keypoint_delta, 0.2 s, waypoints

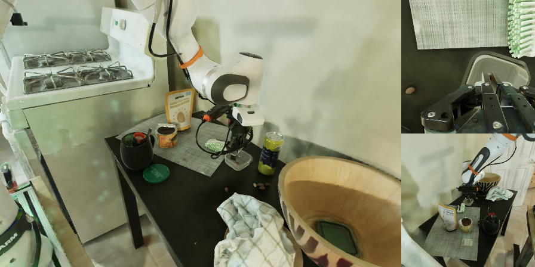R 138 467 602, -1 100 0, 54 0 84, 8. Camera 505, 2 53 85, 100 -4 0

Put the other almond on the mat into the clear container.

R510504504506500504497500491
